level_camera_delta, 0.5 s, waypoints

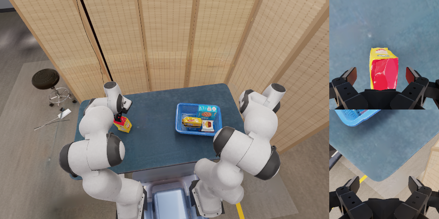R 547 987 553, 0 100 0, 60 0 80, 85. L -320 1034 626, -1 100 -1, -33 -1 -94, 85. Camera 1261, -2 84 55, 100 2 0

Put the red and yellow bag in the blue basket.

R500500500500498500499 L467502508501502499501
